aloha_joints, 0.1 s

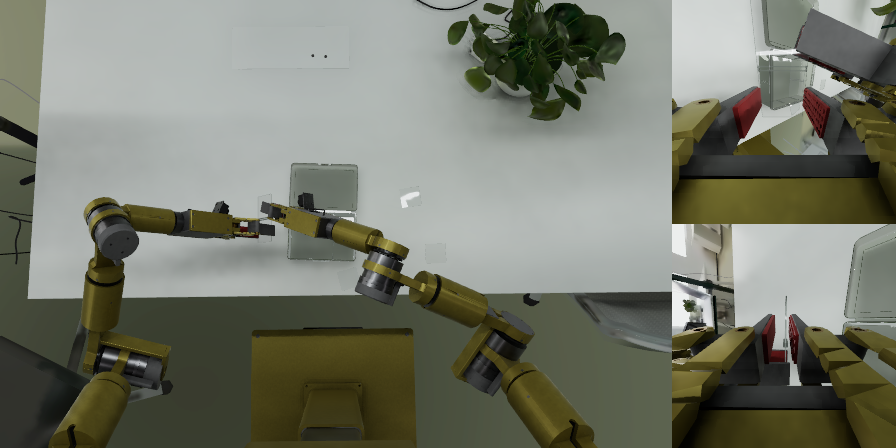R joints -55 104 -150 83 23 -63 -104, 531 124 144, 32 68 -66, 1 -70 -71, 15. L joints -120 -90 107 -97 -52 102 -40, 484 147 128, 0 -70 -71, 0 -71 70, 46. Camera 323 -14 1356, 14 0 -99, -1 -100 0
[-2.094, -1.575, 1.876, -1.696, -0.914, 1.779, -0.692, 0.56, -0.963, 1.814, -2.625, 1.456, 0.393, -1.096, -1.822, 0.18]

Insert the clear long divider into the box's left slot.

[-2.091, -1.574, 1.874, -1.696, -0.915, 1.778, -0.688, 0.51, -0.959, 1.811, -2.628, 1.453, 0.397, -1.094, -1.820, 0.00]
